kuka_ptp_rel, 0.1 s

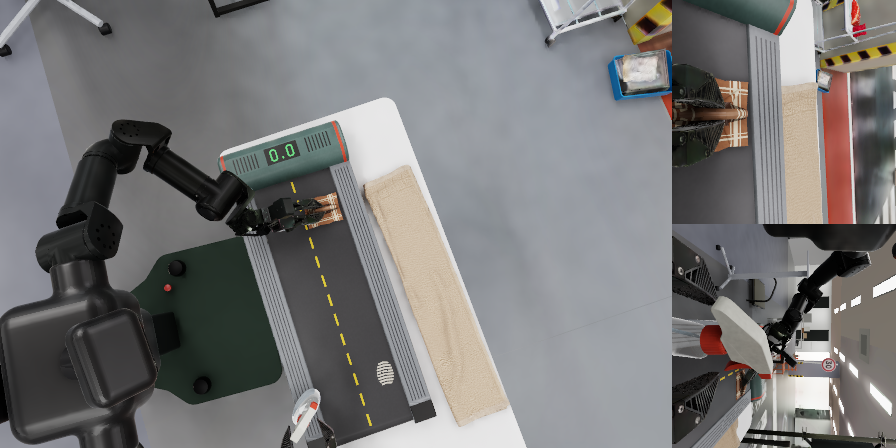R joints 95 -106 -43 -79 -97 -56 87, 336 -287 245, -2 100 -5, 100 2 0, 70. L joints -20 59 -49 -116 75 13 50, 510 241 79, 81 2 -58, 2 -100 -1, 12. Camera 490 21 1477, 4 12 -99, 97 -25 1

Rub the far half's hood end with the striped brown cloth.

R: GRIP(70.5)
L: PTP_REL {A1 -0.92, A2 -2.08, A3 -0.63, A4 0.23, A5 -0.39, A6 1.15, A7 1.35}
L: GRIP(0.0)
